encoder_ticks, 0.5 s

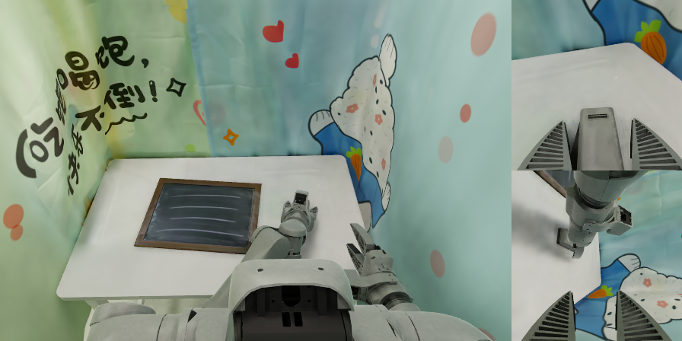R joints -119 15 13 -161 -78 21 27, 359 -227 174, 92 9 -39, 39 -5 92, 58. L joints 42 -3 40 -104 -30 54 43, 573 -120 24, 76 -21 -62, -27 -96 0, 87. Camera -117 32 960, 68 1 -73, -1 -100 -1
692,2219,2196,211,1166,2289,2351,58,2523,2015,2505,868,1704,2661,2535,87

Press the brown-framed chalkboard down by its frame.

646,2158,2199,132,1207,2216,2385,60,2533,1985,2482,776,1683,2765,2587,88
